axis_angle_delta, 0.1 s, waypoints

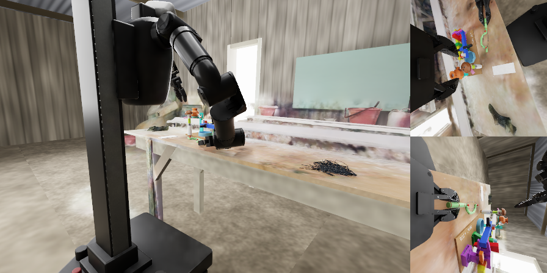R 305 -96 10, 36 89 -26, 93 -37 1, 16. L 422 161 240, 38 -15 -91, 40 92 2, 69. Camera -577 -840 258, 76 62 -18, 63 -77 0

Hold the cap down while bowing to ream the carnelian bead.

right position: 0.0 -0.1 0.1; rotation: 0.65 0.58 0.50 0.5; gripper: 0.0
left position: -0.2 0.1 0.5; rotation: -0.76 -0.65 -0.09 0.8; gripper: 6.9
